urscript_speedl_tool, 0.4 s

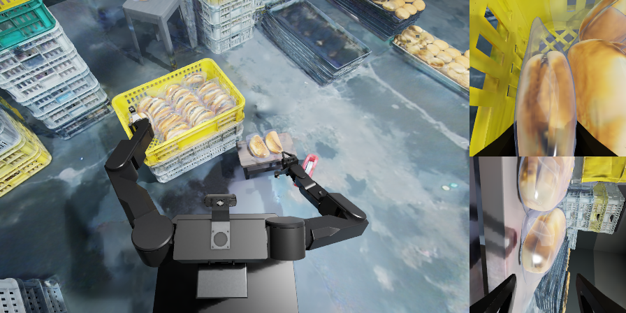R 258 1179 614, -38 28 88, -11 -96 25, 56. L -531 1119 769, -47 75 47, 81 14 57, 43. Camera 1445, 0 89 46, 100 0 0

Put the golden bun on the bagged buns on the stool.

speedl(in_tool([0.000, 0.000, 0.000, 0.00, 0.00, 0.00]), a=5) # right
rq_move(111) # right
speedl(in_tool([0.006, 0.001, -0.003, 0.00, 0.01, 0.00]), a=5) # left
rq_move(149) # left
